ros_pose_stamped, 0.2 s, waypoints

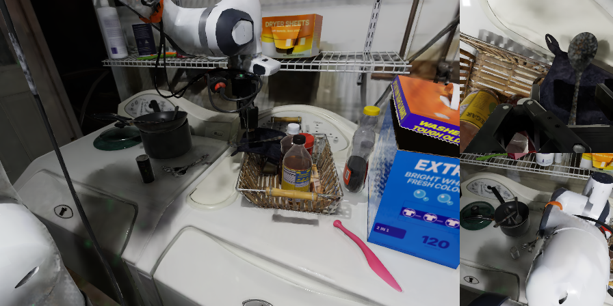R 556 -87 156, 1 0 -100, 75 66 0, 60. Camera -18 -371 463, 74 45 -51, 49 -87 -6
pose: {position: {x: 0.5564, y: -0.0866, z: 0.1564}, orientation: {x: 0.415, y: 0.910, z: 0.000, w: 0.003}}
gripper: {position: 0.0602}

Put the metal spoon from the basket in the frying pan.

pose: {position: {x: 0.5561, y: -0.0848, z: 0.1543}, orientation: {x: 0.415, y: 0.910, z: 0.001, w: 0.002}}
gripper: {position: 0.0596}
